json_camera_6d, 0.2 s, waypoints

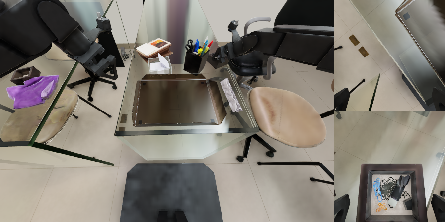R 276 -279 564, -31 -11 94, 88 -40 25, 97. L -209 -136 372, 14 32 94, 82 50 -29, 99. Base. Camera 396, 0 -50 -86
{"right": {"position": [0.276, -0.279, 0.564], "rotation": [-0.350, -0.910, -0.221, 0.883, -0.399, 0.246], "gripper": 0.097}, "left": {"position": [-0.209, -0.136, 0.372], "rotation": [0.558, -0.809, 0.188, 0.818, 0.496, -0.292], "gripper": 0.099}, "base": [0.000, 0.000, 0.000]}

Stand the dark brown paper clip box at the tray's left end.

{"right": {"position": [0.274, -0.280, 0.573], "rotation": [-0.354, -0.911, -0.211, 0.884, -0.399, 0.245], "gripper": 0.098}, "left": {"position": [-0.209, -0.136, 0.372], "rotation": [0.564, -0.805, 0.185, 0.812, 0.499, -0.302], "gripper": 0.099}, "base": [0.000, 0.000, -0.001]}
